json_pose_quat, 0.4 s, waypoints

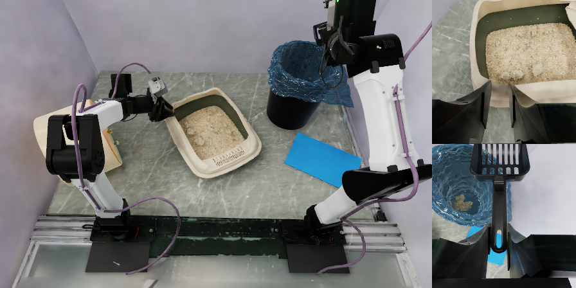R 374 -310 413, 83 -30 -47, -8 -90 43, 22. L 404 178 134, 39 -85 -35, -92 -40 -6, 26. Camera -196 20 848, 54 -1 -84, 1 -100 2
{"right": {"position": [0.374, -0.310, 0.413], "rotation": [0.212, 0.854, 0.067, 0.470], "gripper": 0.022}, "left": {"position": [0.404, 0.178, 0.134], "rotation": [0.290, 0.678, -0.466, 0.490], "gripper": 0.026}}

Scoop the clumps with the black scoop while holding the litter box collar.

{"right": {"position": [0.368, -0.306, 0.410], "rotation": [0.182, 0.862, 0.029, 0.471], "gripper": 0.000}, "left": {"position": [0.392, 0.182, 0.111], "rotation": [0.296, 0.708, -0.450, 0.456]}}
